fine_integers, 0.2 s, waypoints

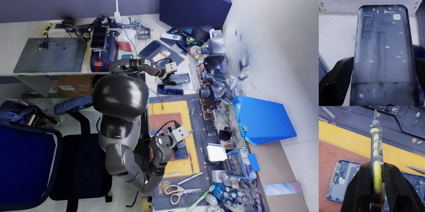R 238 -14 84, 64 34 -69, 47 -89 0, 14. L 215 328 65, 73 12 -68, 16 -99 1, 71. Camera 135 -167 800, -1 40 -92, 100 2 0
23826,-1419,8390,-26419,-6492,-11346,1375,21469,32796,6471,-28110,-2360,-12385,7106

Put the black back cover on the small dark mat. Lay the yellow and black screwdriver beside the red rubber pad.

23778,1580,8390,-26340,-6916,-11048,0,20929,35287,6471,-27863,-3095,-12268,3087
